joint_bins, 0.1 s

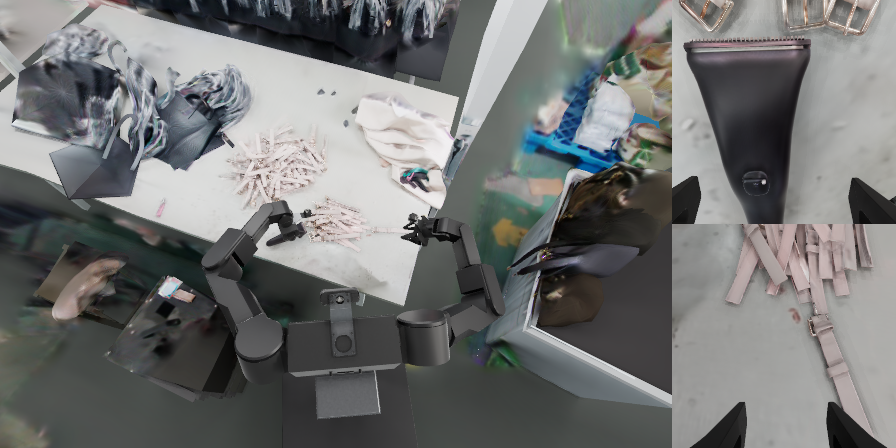R joints -27 45 18 -75 -57 66 49, 447 -274 133, 28 71 -64, 93 -37 0, 40. L joints 63 -28 -74 61 60 -41 -76, 521 183 71, 0 -2 -100, -95 -30 0, 75. Camera -139 9 1354, 47 -1 -88, -7 -100 -2

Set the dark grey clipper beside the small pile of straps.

128 128 128 128 128 128 128 102 128 131 127 119 124 124 133 192
